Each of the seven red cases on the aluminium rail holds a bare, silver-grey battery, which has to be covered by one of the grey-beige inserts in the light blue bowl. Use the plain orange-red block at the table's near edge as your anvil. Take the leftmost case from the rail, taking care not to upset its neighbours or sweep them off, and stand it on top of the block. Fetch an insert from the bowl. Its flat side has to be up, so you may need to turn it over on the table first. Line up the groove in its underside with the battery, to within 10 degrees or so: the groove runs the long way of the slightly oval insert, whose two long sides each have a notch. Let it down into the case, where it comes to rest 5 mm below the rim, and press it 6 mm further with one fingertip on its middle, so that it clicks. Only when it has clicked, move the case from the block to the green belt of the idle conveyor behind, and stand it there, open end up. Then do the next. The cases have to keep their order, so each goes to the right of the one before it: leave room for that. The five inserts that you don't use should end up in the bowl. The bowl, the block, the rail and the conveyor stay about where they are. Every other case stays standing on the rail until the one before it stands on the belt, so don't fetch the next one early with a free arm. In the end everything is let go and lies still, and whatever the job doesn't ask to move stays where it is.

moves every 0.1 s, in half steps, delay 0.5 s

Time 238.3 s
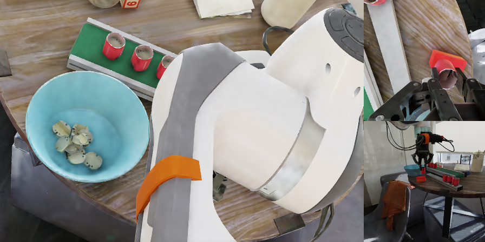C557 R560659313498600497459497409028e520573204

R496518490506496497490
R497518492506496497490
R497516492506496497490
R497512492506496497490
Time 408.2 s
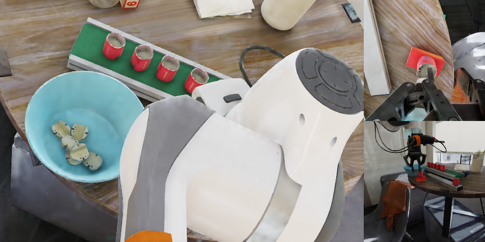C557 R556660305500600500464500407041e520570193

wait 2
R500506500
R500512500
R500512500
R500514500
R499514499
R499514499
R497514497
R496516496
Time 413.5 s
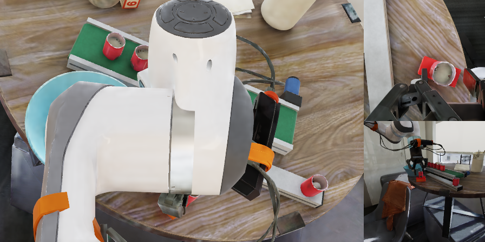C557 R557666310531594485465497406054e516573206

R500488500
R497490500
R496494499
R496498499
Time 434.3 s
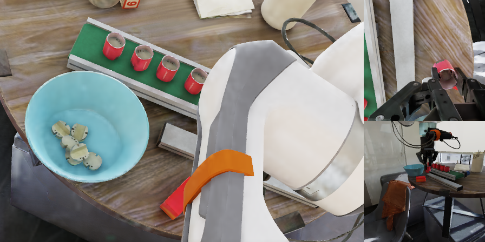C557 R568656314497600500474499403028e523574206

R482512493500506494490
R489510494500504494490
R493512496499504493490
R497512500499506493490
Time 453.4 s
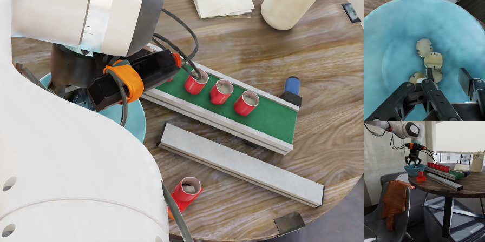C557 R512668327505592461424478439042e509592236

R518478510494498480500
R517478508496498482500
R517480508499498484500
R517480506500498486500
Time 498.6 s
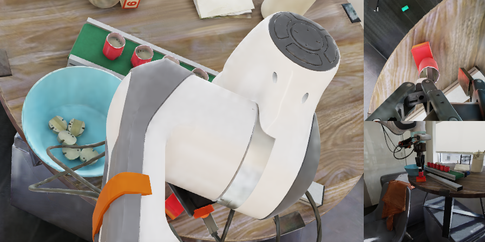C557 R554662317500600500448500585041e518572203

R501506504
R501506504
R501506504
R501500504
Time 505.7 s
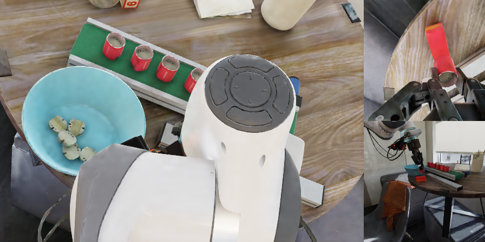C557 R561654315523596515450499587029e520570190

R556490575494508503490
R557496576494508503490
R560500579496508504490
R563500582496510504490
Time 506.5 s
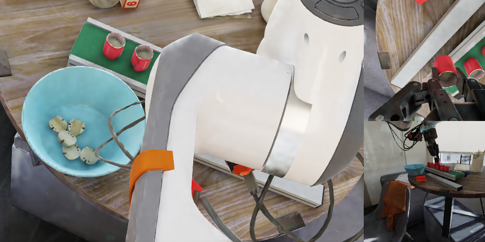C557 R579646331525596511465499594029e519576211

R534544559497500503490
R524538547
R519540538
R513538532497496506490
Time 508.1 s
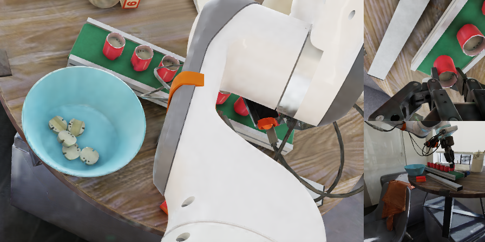C557 R594657346527596506473502596029e523590233

R500518517506496506490
R501518516506496506490
R501518516503496506490
R503516511501496504490
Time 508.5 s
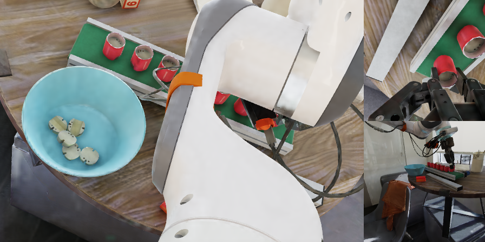C557 R594658346527596505473502596029e523590233

R501510510
R500504508
R499498507
R499494504
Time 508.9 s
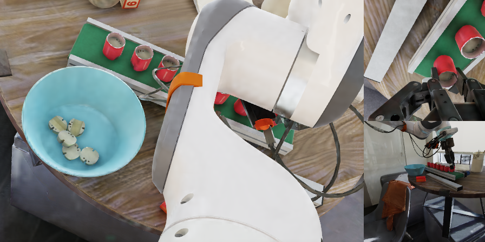C557 R594659347526596507473501596029e524591234

R500494503
hold
hold
hold
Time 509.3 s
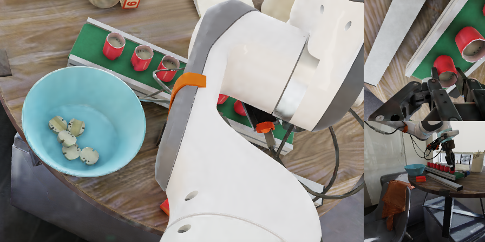C557 R594661348525597507471500596029e524591234

hold
hold
hold
hold
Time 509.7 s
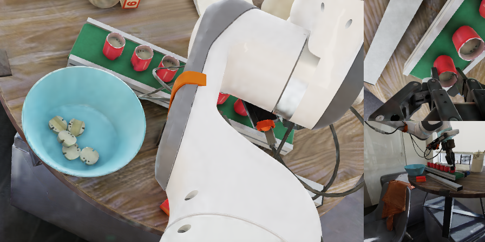C557 R594660348525597508471499596029e524591234

hold
R499504499
R499506499
R499506499500500500518
R500506500500500500518
R500504500500500500518
R500502500500500500511
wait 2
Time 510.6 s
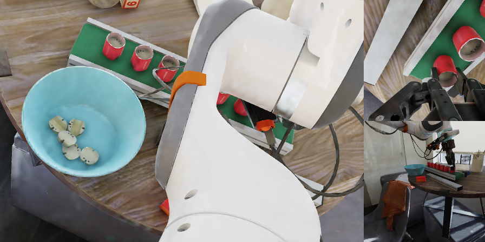C557 R594661348525597508471500596029e524592234

hold
hold
hold
hold
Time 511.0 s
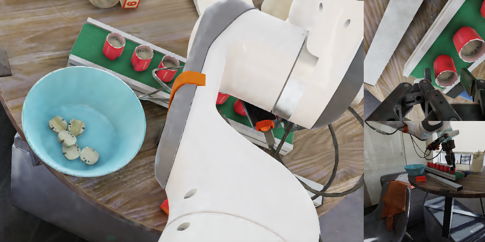C557 R594661348525597507471500596047e524592235

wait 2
R499492499
R496484499
R492468497
R487454493
R489448486
R490446479
R501448456
R512452433
R526458411
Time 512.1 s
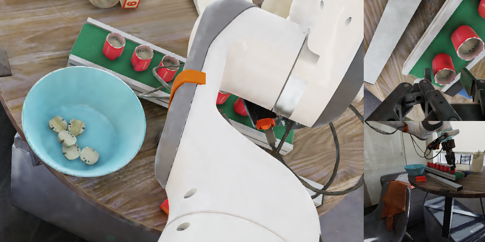C557 R594659349525597508471500596047e524592234

R531468395
R525478404
R518486411
R514492424
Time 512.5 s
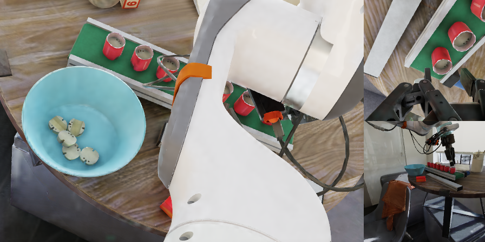C557 R593652347524597509471498596047e524589232

R514496432
R512498442
R511500449
R508500455
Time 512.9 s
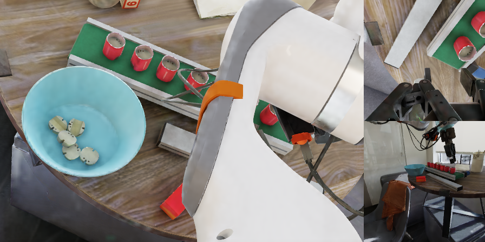C557 R599647336524597508472499596047e524584225

R508500460
R507500467
R506500469
R507500467
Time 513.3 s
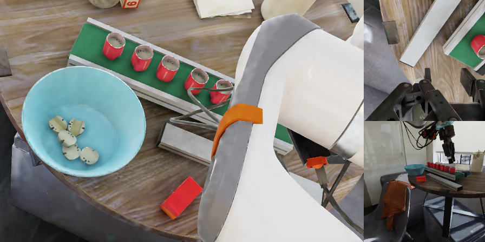C557 R601646329523597507472499596047e525581220

R508500466
R508500469
R506500475
R504500479
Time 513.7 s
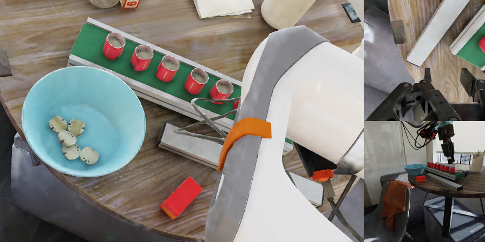C557 R602646327523597507472499596047e525579218

R501500482
R503500483
R499502484
R497500489
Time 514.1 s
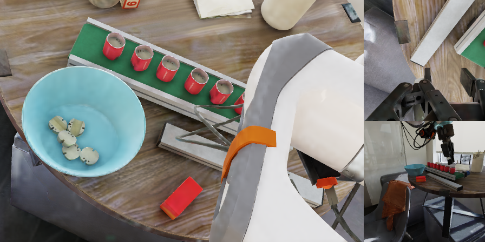C557 R603646325523597507472499596047e525579216

R494500494
hold
hold
hold
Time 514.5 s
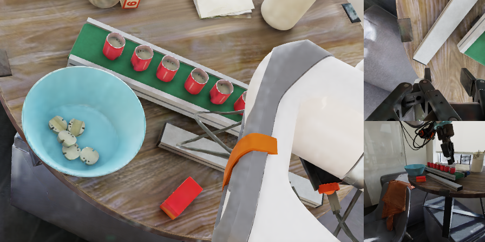C557 R604646323524597507471500596047e524578215

R503500503
R504500501
R503500503
R503500503
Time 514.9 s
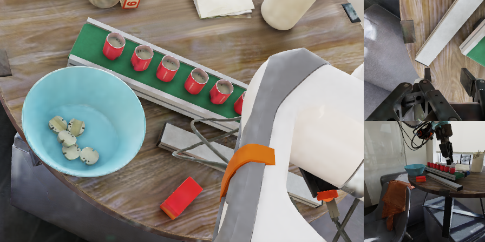C557 R603646322524597508470500595047e524577213

R503500503
R501500504
R503500503
R503500503
R503500503
R503500503
R503500503
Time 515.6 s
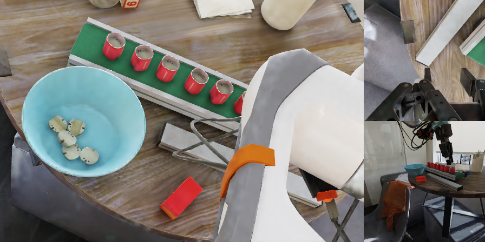C557 R603646322525597508471500596047e524577213

R503500503
R503500503
R503500503
hold
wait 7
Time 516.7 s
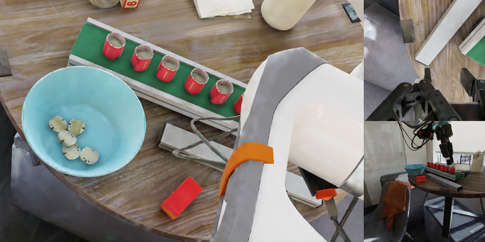C557 R603647322525597508471500596047e524577214

hold
hold
hold
hold
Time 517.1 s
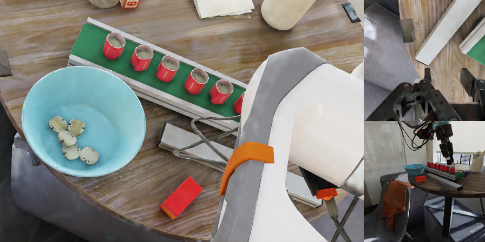C557 R603647322525597508471500596047e524577214

hold
hold
hold
hold
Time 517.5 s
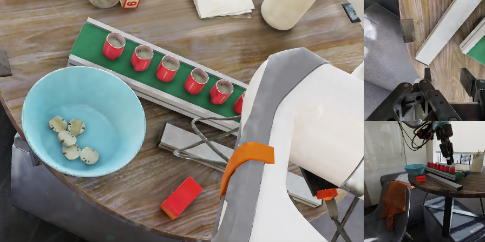C557 R603647322525597508471500596047e524577214

done
